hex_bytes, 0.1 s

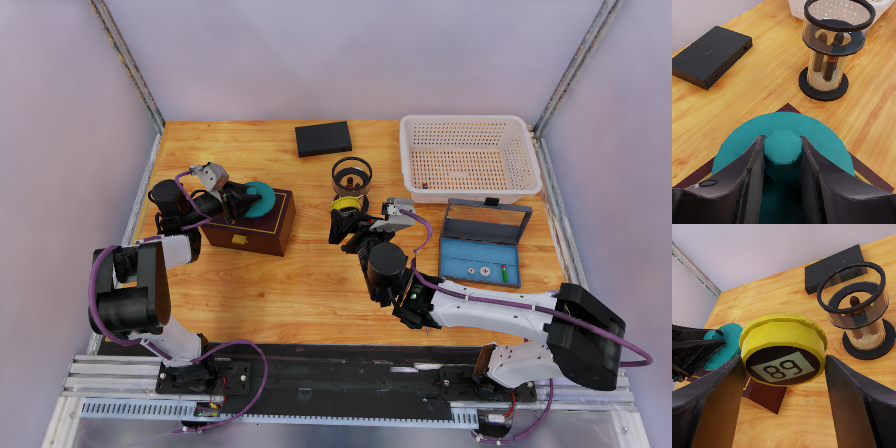R 16 721 445, -22 2 97, 85 48 19, 58. L -204 809 560, 81 6 59, 59 -1 -81, 24. Camera 976, -1 86 50, 100 2 0

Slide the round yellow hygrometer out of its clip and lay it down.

800800800800800800CC27F3803801800800800FFF
